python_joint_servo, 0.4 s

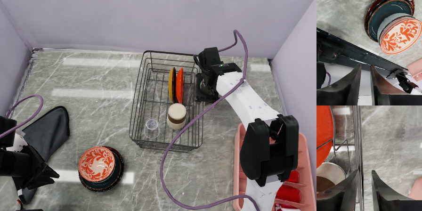R joints 14 120 99 -49 7 16, 448 -205 97, 38 -3 -92, -6 -100 0, 24. L joints 5 55 55 -80 13 -43, 136 255 172, 19 -21 -96, 69 -67 28, 18. Camera 4 -38 827, 49 0 -87, 3 -100 2
right.servo_j([0.240, 2.088, 1.730, -0.858, 0.120, 0.272])
right.gripper.move(0.024)
left.servo_j([0.080, 0.962, 0.952, -1.399, 0.224, -0.746])
left.gripper.move(0.018)

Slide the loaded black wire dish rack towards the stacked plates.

right.servo_j([0.247, 2.038, 1.753, -0.938, 0.128, 0.279])
